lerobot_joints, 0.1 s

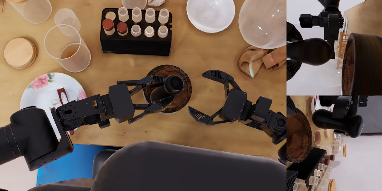R joints -7 -53 61 -88 -31 -39 24, 292 -79 126, 33 94 -12, 94 -33 0, 94. L joints -1 58 -56 -121 -149 12 9, 269 -13 200, 37 -92 -13, 92 38 -10, 35. Camera 145 37 893, 15 1 -99, 9 -100 0
{"right_j1.pos": -6.6, "right_j2.pos": -53.2, "right_j3.pos": 61.5, "right_j4.pos": -87.7, "right_j5.pos": -31.2, "right_j6.pos": -38.9, "right_j7.pos": 23.8, "right_grip.pos": 100, "left_j1.pos": -1.5, "left_j2.pos": 57.7, "left_j3.pos": -55.6, "left_j4.pos": -120.7, "left_j5.pos": -148.6, "left_j6.pos": 12.5, "left_j7.pos": 9.4, "left_grip.pos": 37}

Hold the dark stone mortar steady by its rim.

{"right_j1.pos": -4.8, "right_j2.pos": -58.4, "right_j3.pos": 61.1, "right_j4.pos": -90.6, "right_j5.pos": -33.4, "right_j6.pos": -41.4, "right_j7.pos": 24.4, "right_grip.pos": 100, "left_j1.pos": -2.4, "left_j2.pos": 61.5, "left_j3.pos": -55.5, "left_j4.pos": -122.4, "left_j5.pos": -142.6, "left_j6.pos": 10.7, "left_j7.pos": 15.6, "left_grip.pos": 0}
